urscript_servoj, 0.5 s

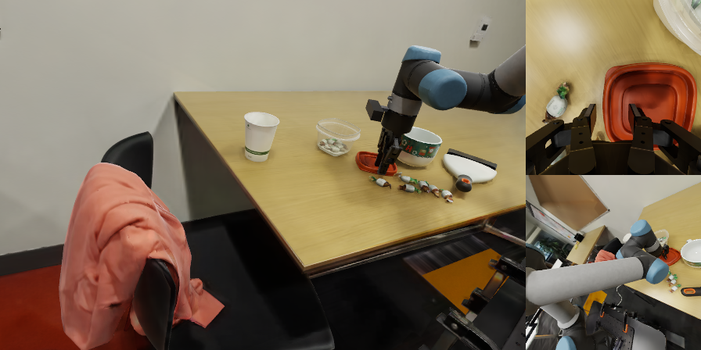R joints -219 -53 103 -140 -90 -81, 556 -282 26, 0 0 -100, 67 -74 0, 38. Camera 192 535 419, 60 -62 -50, -64 -75 15
servoj([-3.8284, -0.9310, 1.7954, -2.4392, -1.5701, -1.4223])
rq_move(140)

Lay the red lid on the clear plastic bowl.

servoj([-3.8266, -0.9305, 1.7962, -2.4406, -1.5712, -1.4212])
rq_move(254)
